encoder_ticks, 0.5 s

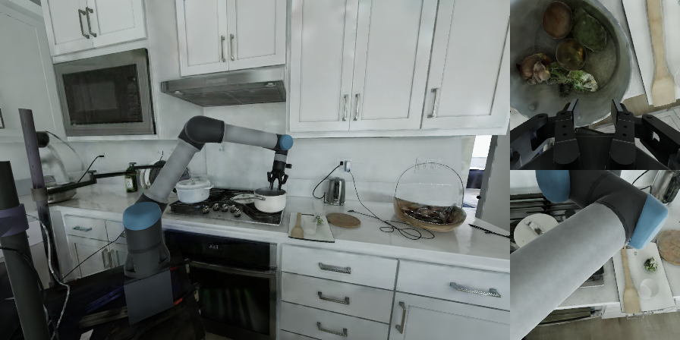R joints -183 -56 65 -83 -96 -26, 658 70 196, -27 -9 -96, 40 -92 -3, 40. Camera 64 -729 465, 49 86 -16, 87 -50 -1
-39,1408,2787,1105,959,1750,40

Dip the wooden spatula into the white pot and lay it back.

-82,1386,2716,1130,958,1634,40
